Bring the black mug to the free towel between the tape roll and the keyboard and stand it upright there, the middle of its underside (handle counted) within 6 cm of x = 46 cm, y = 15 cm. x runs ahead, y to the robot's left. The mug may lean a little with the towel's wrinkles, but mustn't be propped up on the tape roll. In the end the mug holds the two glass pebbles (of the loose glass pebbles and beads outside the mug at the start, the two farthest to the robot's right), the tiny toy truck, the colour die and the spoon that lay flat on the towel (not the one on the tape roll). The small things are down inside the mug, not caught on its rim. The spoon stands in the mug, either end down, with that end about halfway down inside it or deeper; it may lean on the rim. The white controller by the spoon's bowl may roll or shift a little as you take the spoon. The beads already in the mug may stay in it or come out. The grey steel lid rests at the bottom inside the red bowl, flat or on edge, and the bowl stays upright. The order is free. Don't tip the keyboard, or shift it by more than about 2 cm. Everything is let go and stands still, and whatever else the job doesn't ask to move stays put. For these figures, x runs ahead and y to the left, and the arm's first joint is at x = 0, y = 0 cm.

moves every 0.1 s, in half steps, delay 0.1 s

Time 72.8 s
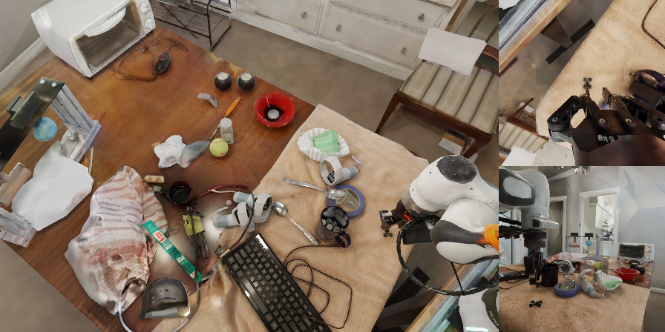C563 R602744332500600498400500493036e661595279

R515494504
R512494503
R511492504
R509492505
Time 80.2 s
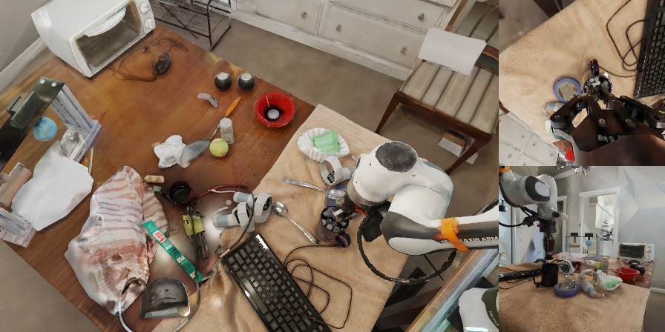C563 R563730334498600502411499454025e648596285

R471512500496490495490
R476512501496492495490
R482512500495494494490
R487512500495494494490
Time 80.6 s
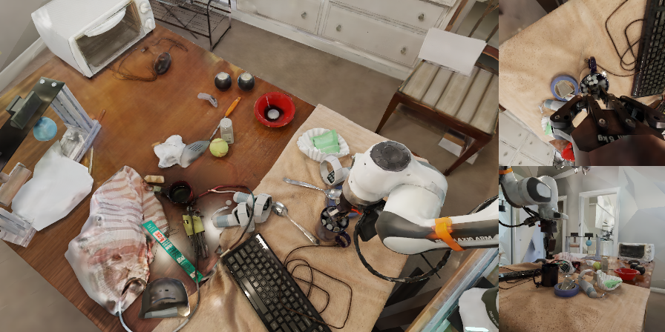C563 R560730334498600502412499452025e646597285

R488510499496496495490
R488510499496496495490
R490510498496496495490
R491510500496496495490
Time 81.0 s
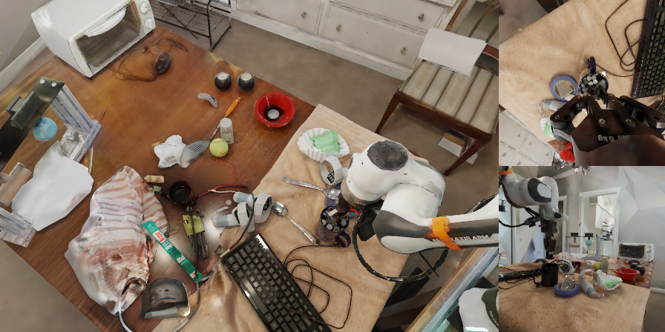C563 R560730334499600501413499451025e645597285

R495508503
R497506504
R500502504
R504498503
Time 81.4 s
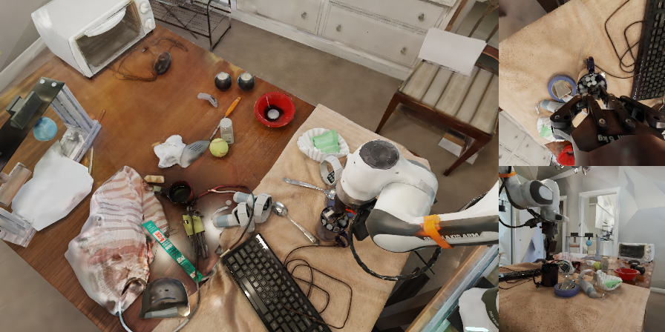C563 R558732334501600500414500449025e642598286

R503496501
R504496498
R504496498
R503496496
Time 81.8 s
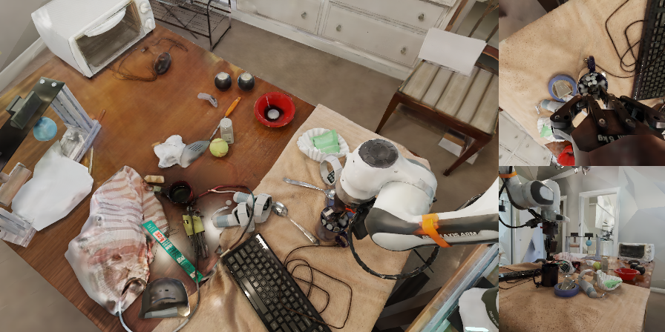C563 R558732334501600499414500450025e642598287

R504496498
R504496498
R504496498
R504522498
R505542497
R504558498
R498554501
R493554503
R492550506
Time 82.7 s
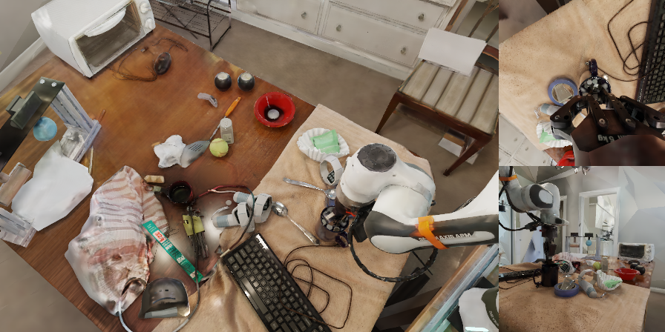C563 R560737333502600498414501450025e640599287

R492548506
R492544506
R492540506504500505490
R492536506504500505490
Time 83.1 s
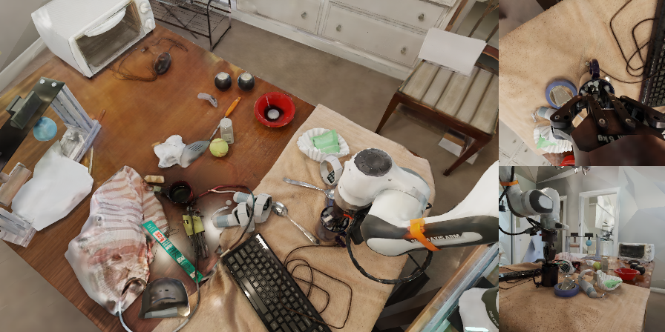C563 R560741333502600498414501450025e636600289

R494536505
R494534505
R494530505
R494524505
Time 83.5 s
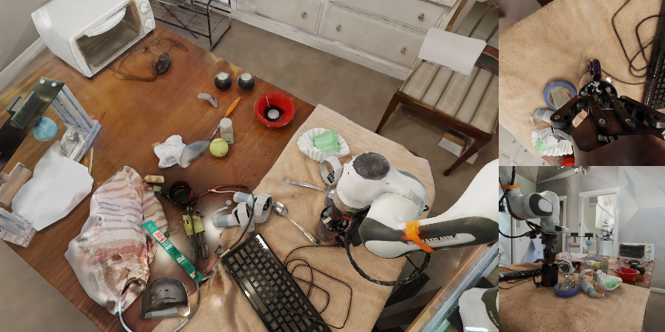C563 R560744333502600499414501450025e634601290

R494520505
R491516504
R491514504
R495514503
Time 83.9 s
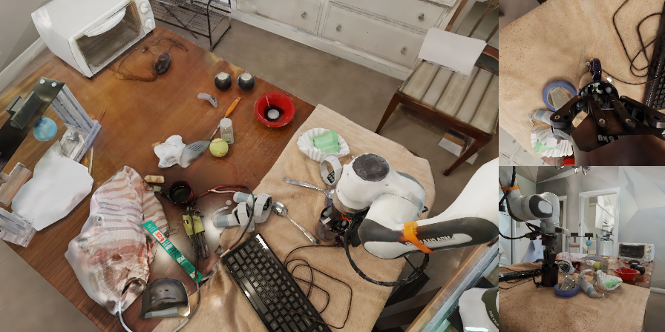C563 R560746334501600499414501450025e633601290

R496510502
R498506501
hold
hold
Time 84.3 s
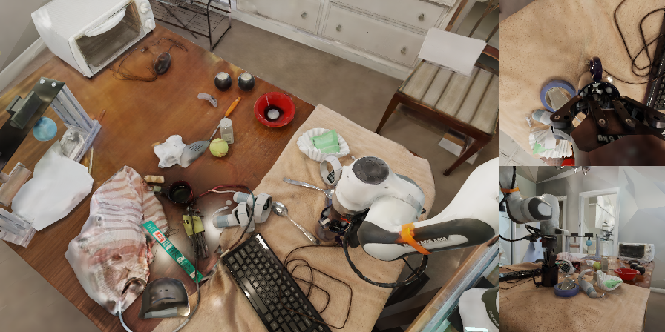C563 R559748334500600500414500450025e632602291

hold
hold
R500496500500500500514
R500496500500500500510
R500496500500500500510
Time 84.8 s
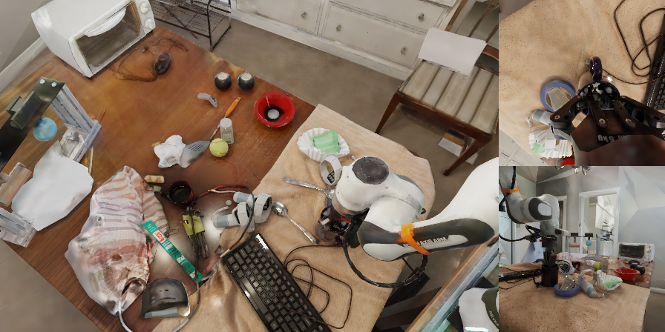C563 R559748334500600500414500450028e632602291

hold
R500450500
R500404500
R485372505500498500500
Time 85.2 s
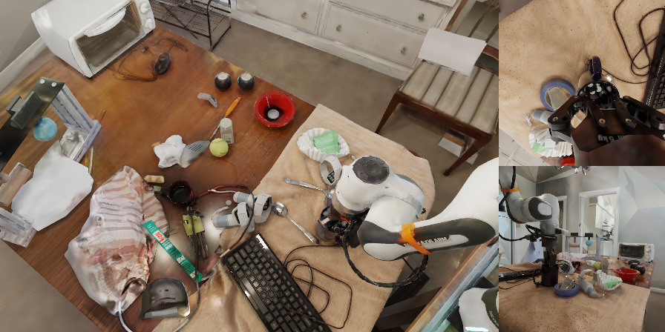C563 R559746334500600500414500450034e633601290

R470356508499494498500
R450394515501490497500
R434440520502488495500
R424482526501486493500
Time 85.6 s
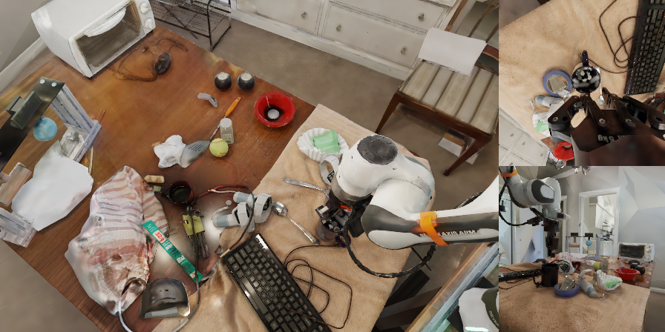C563 R552727335496600500415497448034e641598287

R442508521502488490500
R434520525500488491500
R425520529500488491500
R413516531501486493500
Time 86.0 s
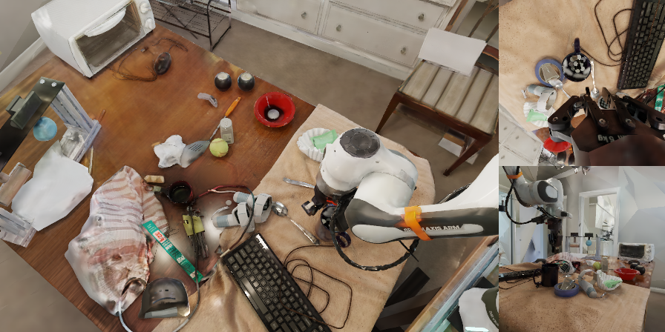C563 R542726338496600501418497443034e636600288

R430514525501490493500
R425514525498490492500
R421514525498490492500
R409514528499488494500
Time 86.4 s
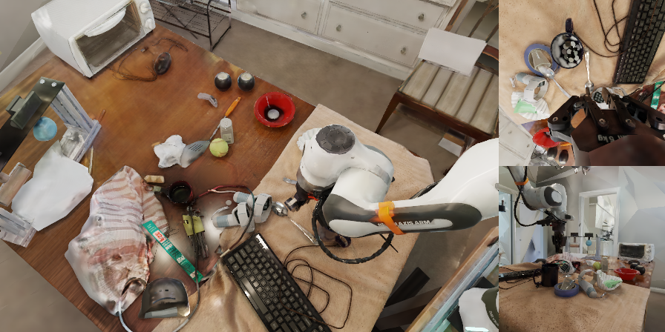C563 R532727341496600502422498438034e627604292

R429514523499490494500
R426516522499490494500
R421516525499488494500
R409514528499488494500
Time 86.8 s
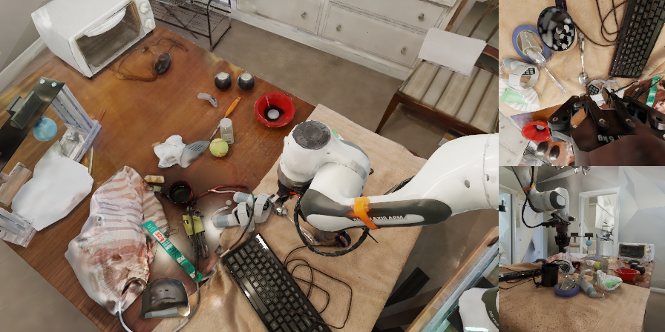C563 R521727344495600503425498434034e619609294

R429514523499490494500
R425516525499490494500
R422518526499490494500
R410516530499488494500
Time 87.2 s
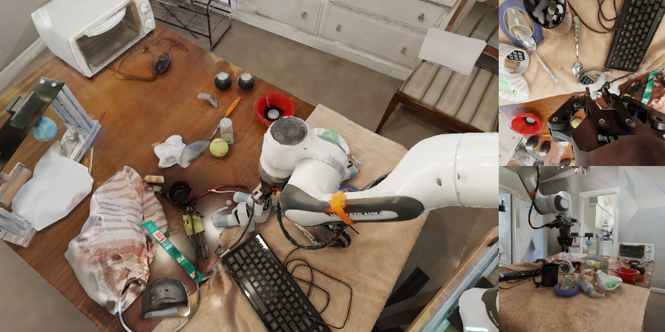C563 R509728347495600503429498430034e612615297

R427514524499490494500
R424518526499490494500
R420522527499490494500
R408522531499488494500
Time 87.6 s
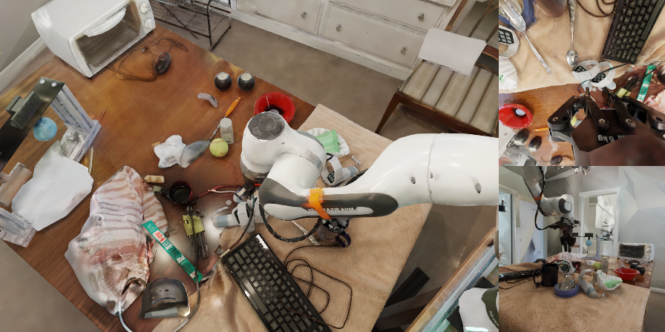C563 R499728350494600503433498426034e605622300

R428522526501490493500
R432542526502492495500
R437560526502492495500
R438570528502492495500
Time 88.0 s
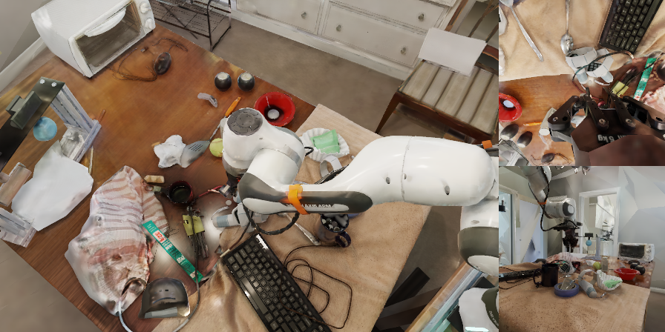C563 R488731353494600503437498423034e598632303

R451560523501494493500
R466560521501496493500
R476556516501498493500
R484552512502498495500
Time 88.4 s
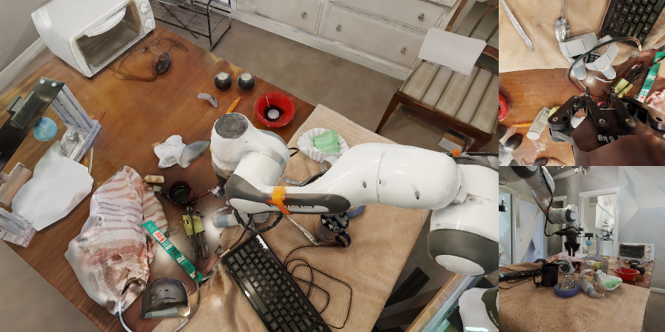C563 R481739356494600502439498421034e592644306

R489546510502498495500
R492540506502498495500
R494534505502500495500
R495530504504500494500
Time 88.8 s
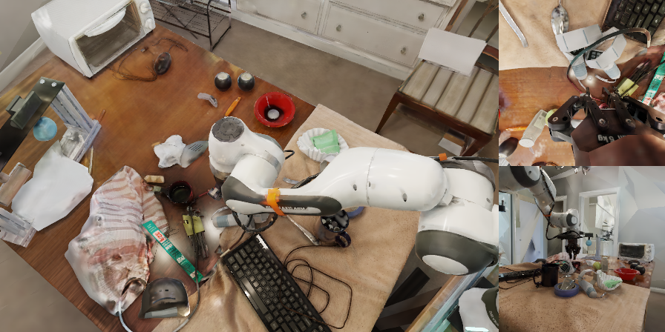C563 R480745357494600502439498421034e590650307

R495528504504500494500
R497528504504500494500
R497530504504500494500
R501524502504500494500
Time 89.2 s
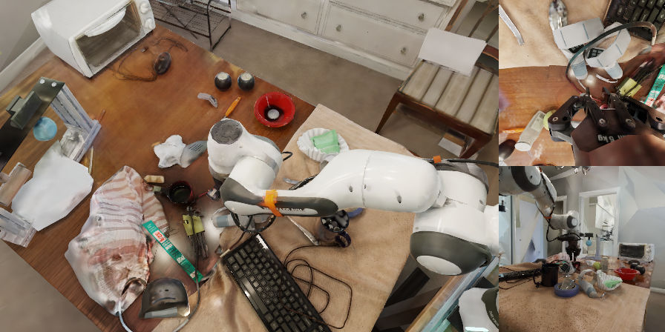C563 R479747358494600502439498421034e589653308

R501520502504500494500
R503514501504500494500
R503510501504500494500
R503510501504500494500
